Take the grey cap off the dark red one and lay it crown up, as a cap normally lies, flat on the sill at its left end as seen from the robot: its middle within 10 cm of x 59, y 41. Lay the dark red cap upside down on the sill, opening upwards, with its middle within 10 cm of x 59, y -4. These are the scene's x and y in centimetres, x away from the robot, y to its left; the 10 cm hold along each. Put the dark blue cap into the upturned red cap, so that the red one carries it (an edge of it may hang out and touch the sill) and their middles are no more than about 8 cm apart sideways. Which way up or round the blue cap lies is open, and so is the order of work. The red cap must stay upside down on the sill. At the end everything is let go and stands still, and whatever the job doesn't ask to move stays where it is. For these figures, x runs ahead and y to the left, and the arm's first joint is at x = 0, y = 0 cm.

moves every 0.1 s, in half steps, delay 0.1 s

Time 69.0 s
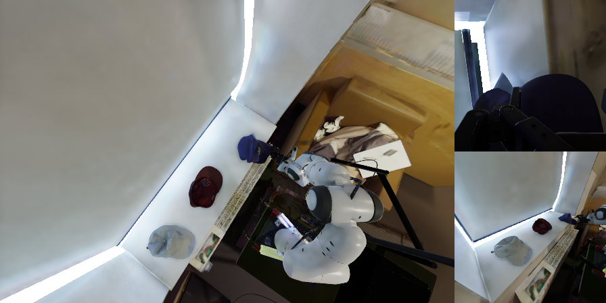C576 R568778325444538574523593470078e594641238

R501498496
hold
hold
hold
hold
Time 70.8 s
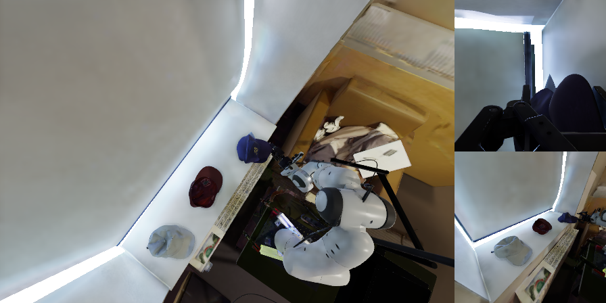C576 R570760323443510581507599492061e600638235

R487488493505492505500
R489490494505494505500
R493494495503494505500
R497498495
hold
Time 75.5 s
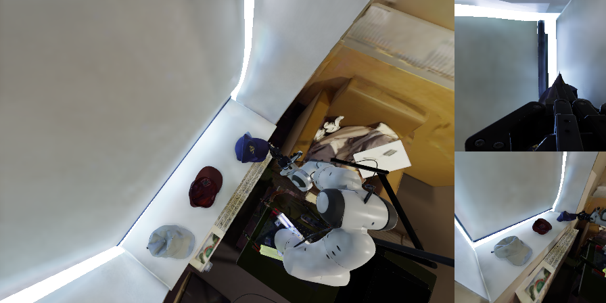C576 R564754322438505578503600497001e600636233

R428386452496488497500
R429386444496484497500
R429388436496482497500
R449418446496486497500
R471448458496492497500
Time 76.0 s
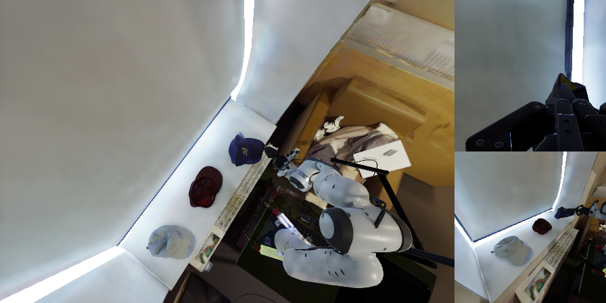C576 R550735317431503572503600498001e594624221

R490474468496496497500
R499490475494498497500
R500496480494498497500
R501496484
R500492488
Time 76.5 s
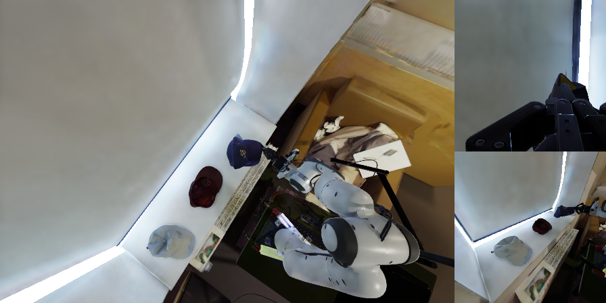C576 R547732314429504571503600497001e592620216

R501490492
R501492494
R500494498
hold
hold
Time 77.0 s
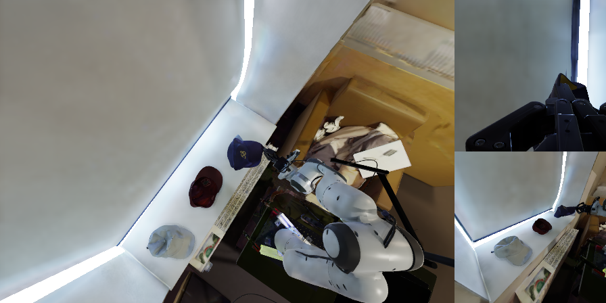C576 R548730312429506570504600496001e592619213

R500504502
R500504502
R500504502
R500504502
R500504502
R500504502
R500504502
R500504502
R500504502
R500504502
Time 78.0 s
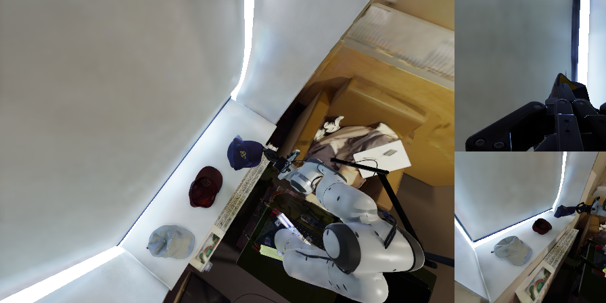C576 R547730312429506570504600496001e592619213

hold
hold
R499498504
R499498504
R499498504
R499498504
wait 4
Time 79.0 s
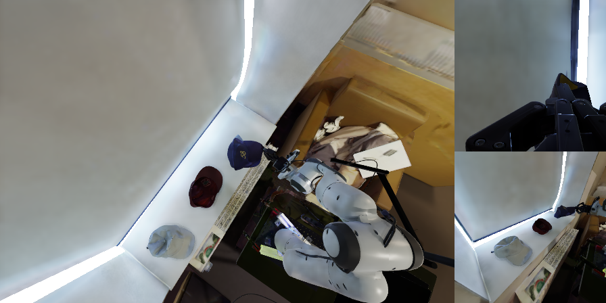C576 R547731313429506570504600496000e592619213

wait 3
R481484490511490494500
R465470483521480488500
R450460474525472484500
R446454473528468483500
R442450471528468481500
R443446469528468481500
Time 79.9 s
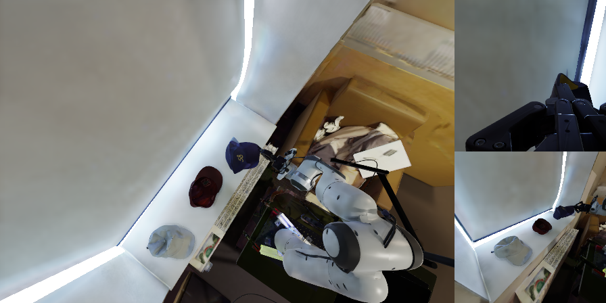C576 R541727310420503560510599510000e592619213

R439442466530466481500
R438442464530466479500
R456456473553474469500
R475470483575484459500
R490482488591492452500
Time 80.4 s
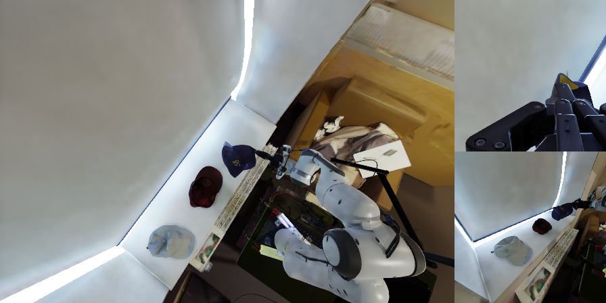C576 R531719305410502544520591537000e591617210

R498492491599496450500
R500494492602496448500
R501494492603496448500
R501494494603498448500
R501494494603498448500
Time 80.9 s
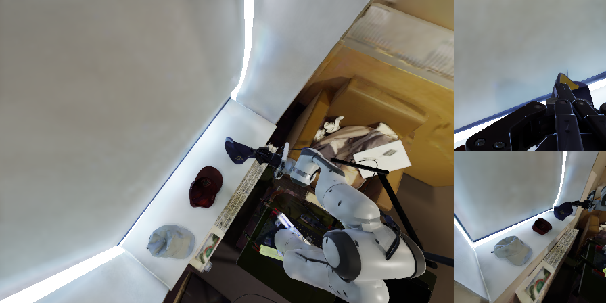C576 R530718305409502542539541582000e590617209

R501492494603498448500
R501492494603498448500
R501490496603498448500
R501490496603498448500
R501488496605498451500
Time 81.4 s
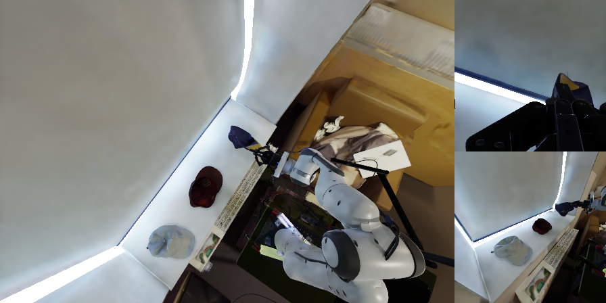C576 R530719304409503542539467586000e590617210

R503488496605498451500
R489498471582488467500
R476508445558476483500
R476512443532476492500
R472524434523472496500
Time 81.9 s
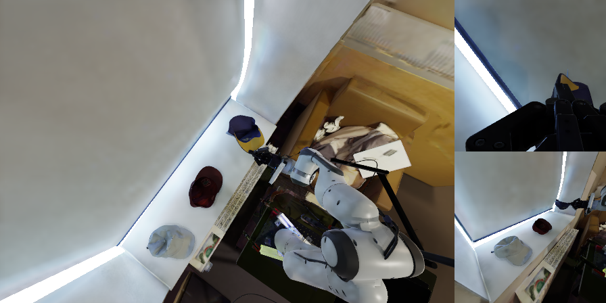C576 R528719301407502536520420556000e589617210

R469530427523468498500
R473524438518472499500
R471528437518470499500
R468530435521468498500
R472526444519470497500
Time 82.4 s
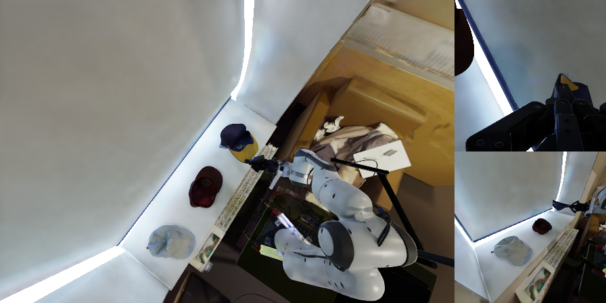C576 R522724288402499518510413548000e589620215

R468528441518468499500
R466530434520464500500
R473524448516470499500
R470528443518470499500
R467530437521466498500
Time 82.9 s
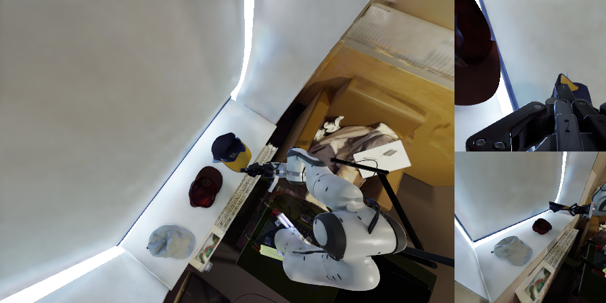C576 R517729275400498497501408539000e588623220

R472524446516472499500
R467526441518468499500
R464528434520464500500
R470524443518470499500
R467526441518468499500
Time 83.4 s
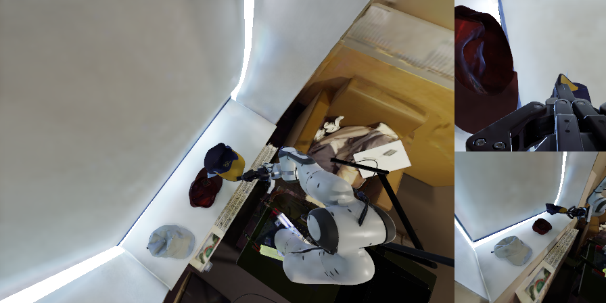C576 R511734263402500478494404527000e585626224

R466528434520464500500
R470526441518468499500
R468528441519468497500
R470530443519470497500
R472530446519470497500
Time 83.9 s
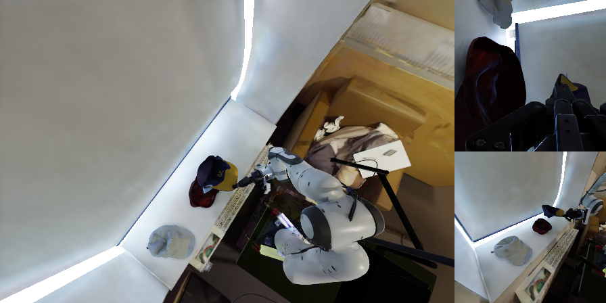C576 R506738251409502459490402515000e582629227

R478526463515480497500
R481526470515482495500
R484524475513484494500
R486524477513486494500
R488522479513486494500
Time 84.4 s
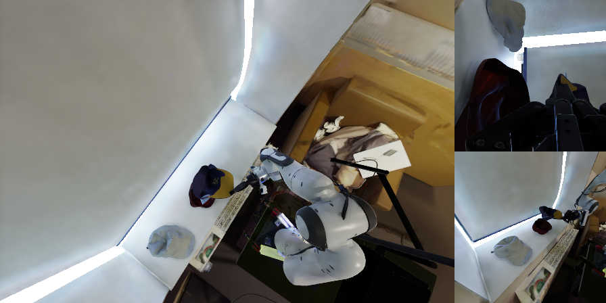C576 R502741244415505448490401507000e578630227

R487522481511488494500
R489520484511488496500
R489520484511490496500
R489520484511490496500
R490520486509492494500
